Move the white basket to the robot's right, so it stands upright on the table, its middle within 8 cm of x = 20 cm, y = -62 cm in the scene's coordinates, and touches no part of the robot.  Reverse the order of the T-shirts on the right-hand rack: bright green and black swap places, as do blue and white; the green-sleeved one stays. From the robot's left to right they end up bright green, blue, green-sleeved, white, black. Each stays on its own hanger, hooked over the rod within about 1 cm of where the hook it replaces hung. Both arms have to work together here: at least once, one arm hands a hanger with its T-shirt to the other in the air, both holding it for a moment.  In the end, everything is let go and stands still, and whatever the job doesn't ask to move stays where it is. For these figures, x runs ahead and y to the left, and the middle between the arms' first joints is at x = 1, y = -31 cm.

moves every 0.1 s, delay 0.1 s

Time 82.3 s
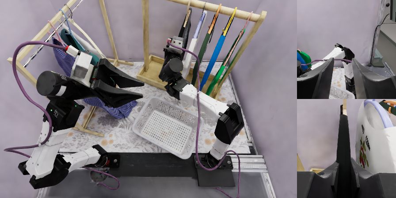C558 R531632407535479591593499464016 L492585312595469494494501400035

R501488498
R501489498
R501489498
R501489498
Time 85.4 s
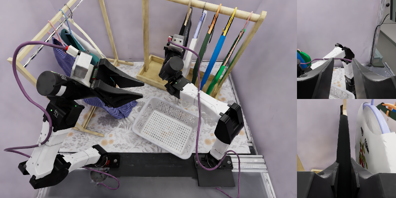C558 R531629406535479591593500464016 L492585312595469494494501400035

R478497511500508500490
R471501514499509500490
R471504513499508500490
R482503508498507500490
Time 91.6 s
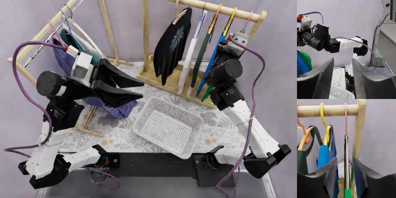C558 R578609379554478581583501444031 L492585312595469494494501400035

R501514503
R501512502
R502506500
R502501498
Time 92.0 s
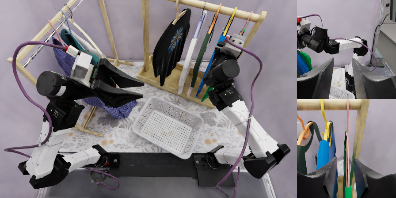C558 R578613380554480582583498445031 L492585312595469494494501400035

R502498498
R501498499
hold
hold
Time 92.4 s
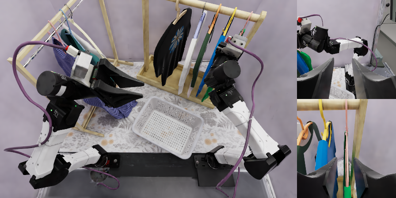C558 R579612380554480581583500444031 L492585312595469494494501400035

hold
hold
hold
hold
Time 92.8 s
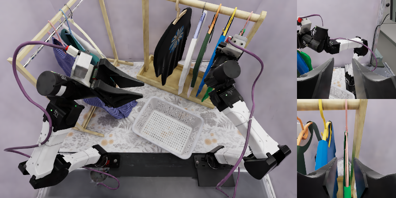C558 R579612380554480581583500444031 L492585312595469494494501400035

hold
hold
hold
hold
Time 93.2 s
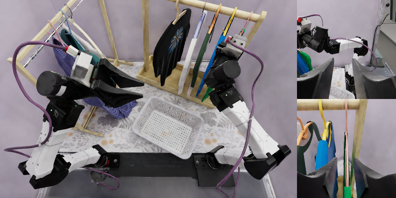C558 R579612380554480581583500444031 L492585312595469494494501400035

hold
R499507504498497500500
R498513508495495501500
R502522511491492503500
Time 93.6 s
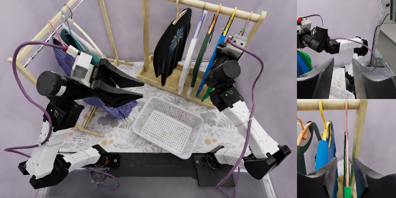C558 R579613380554480582583499445031 L492585312595469494494501400035

R504528512489490505500
R510528513488490508500
R511523511490490509500
R508515507493491509500
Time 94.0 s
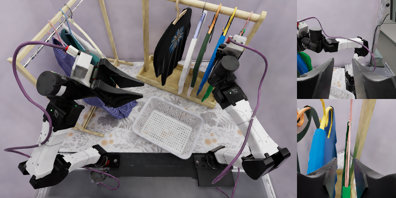C558 R583622385549491586587496450031 L492585312595469494494501400035

R505511507496493507500
R503506508498495505500
R505501508501498504500
R506499508502499503500
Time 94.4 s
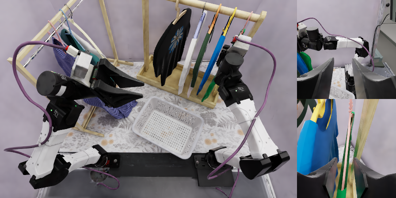C558 R586627388545500589589497455031 L492585312595469494494501400035

R504496506502500503500
R504496505502500502500
R504497505
R505497504
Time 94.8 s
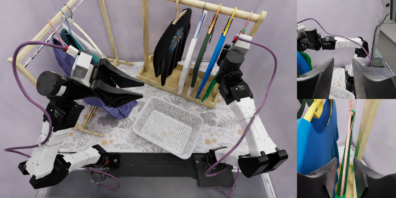C558 R587629390544501590590498456031 L492585312595469494494501400035

R506498504502502501500
R503497503503502501500
R502497502503502501500
R501496501503502501500
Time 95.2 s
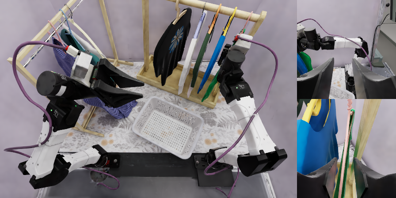C558 R588630391544502590590497456031 L492585312595469494494501400035

R501495500503502501500
R501495500503502501500
R501495500503502501500
R501495501503501501500
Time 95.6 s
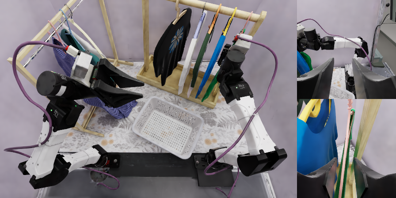C558 R588629391544502590590497456031 L492585312595469494494501400035

R501496501503501501500
R501497500
hold
hold
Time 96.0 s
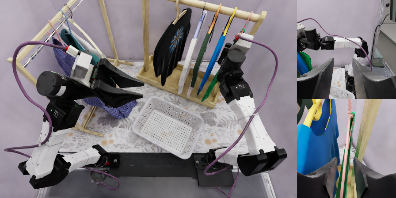C558 R588628391544500590590499456031 L492585313595469494494501400035

R502502499
R502503499
R501502499
hold
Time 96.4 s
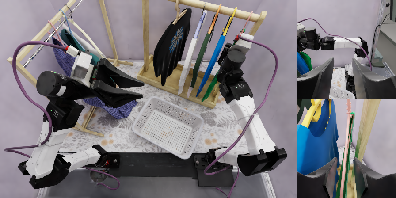C558 R589628391545500589589500455031 L492585312595469494494501400035

hold
hold
hold
hold
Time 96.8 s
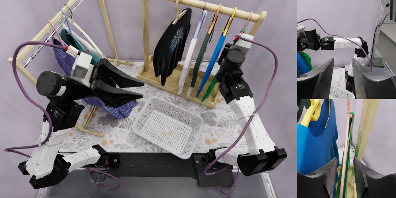C558 R589628391545500589589500455031 L492585312595469494494501400035

R500500500500500500469
R500500500500500500469
R500500500500500500481
hold
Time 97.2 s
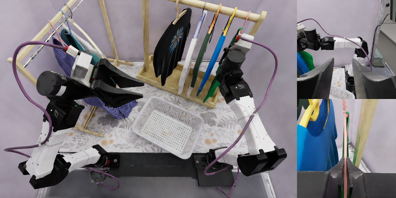C558 R589628391546500589589500454004 L492585312595469494494501400035

hold
hold
R499494500
R499487499
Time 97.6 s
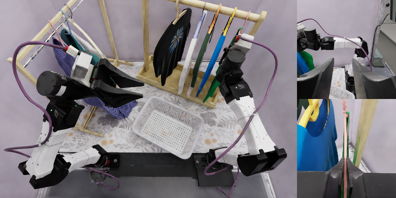C558 R589628391546500589589500454004 L492585312595469494494501400035

R499487499
R499488499
R500489498
R500489499
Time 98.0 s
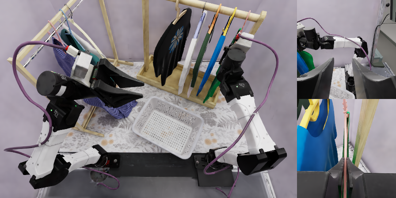C558 R589628391546501589589499454004 L492585312595469494494501400035

R500489499
R500489499
R500490499
R500491499
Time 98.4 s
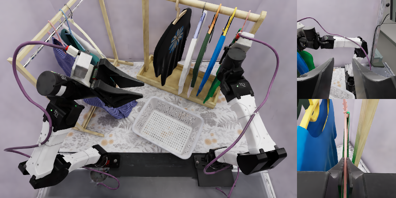C558 R589628391546502589589498454004 L492585312595469494494501400035

R500492499
R500492499
R500493499
R500494500
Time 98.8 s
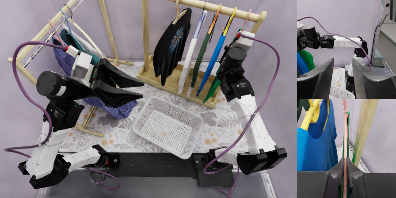C558 R589627391546501589589498454004 L492585312595469494494501400035

R500496500
R499497500
R499497500
R499497500
R500497500
R500498500
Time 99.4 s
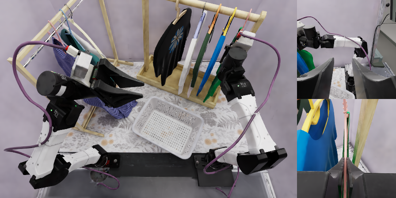C558 R589626391546501589589499454004 L492585312595469494494501400035

hold
hold
hold
hold
